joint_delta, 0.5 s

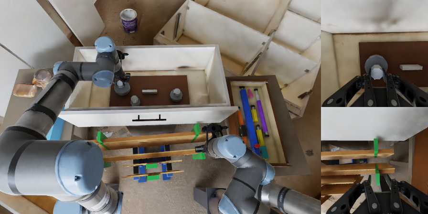R joints -34 -54 -144 -68 86 48, 266 -231 641, 10 1 -99, 13 -99 0, 52. L joints -88 -110 -94 -66 90 -1, 609 234 646, 0 0 -100, 5 -100 0, 37. Camera 148 6 1476, 37 -1 -93, 4 -100 2

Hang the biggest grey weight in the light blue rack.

R500500500500500500499 L536531587382500501463
